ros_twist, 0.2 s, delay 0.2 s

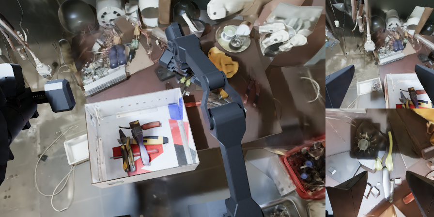R 522 -173 78, 20 -18 -96, -65 -76 1, 55. L 355 222 391, 78 -1 -63, 1 -100 3, 86. Camera 67 -21 866, 39 -5 -92, -14 -99 0

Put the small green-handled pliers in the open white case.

right_twist: {linear: {x: -0.004, y: -0.001, z: -0.016}, angular: {x: -0.01, y: 0.01, z: 0.01}}
right_gripper: {position: 0.055}
left_twist: {linear: {x: 0.000, y: 0.000, z: 0.000}, angular: {x: 0.00, y: 0.00, z: 0.00}}
left_gripper: {position: 0.086}
